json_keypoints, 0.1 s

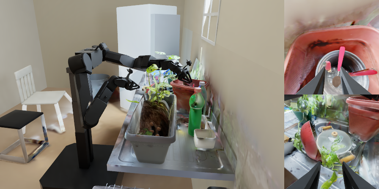R 352 -76 152, 80 48 -36, 51 -86 -1, 40. L 713 -90 204, 72 -32 -62, -43 -90 -4, 27. Camera 545 -1481 608, -10 93 -34, 99 11 0
{"right": {"points": [256.3, -134.5, 195.6, 336.7, -50.9, 152.9, 367.3, -102.0, 152.1]}, "left": {"points": [626.7, -52.6, 278.7, 702.6, -111.6, 203.1, 722.8, -69.2, 204.9]}}

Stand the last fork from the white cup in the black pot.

{"right": {"points": [256.5, -134.4, 195.7, 336.9, -50.9, 153.0, 367.5, -101.8, 152.2]}, "left": {"points": [590.4, -29.8, 345.0, 667.4, -88.6, 270.4, 686.8, -45.9, 271.5]}}
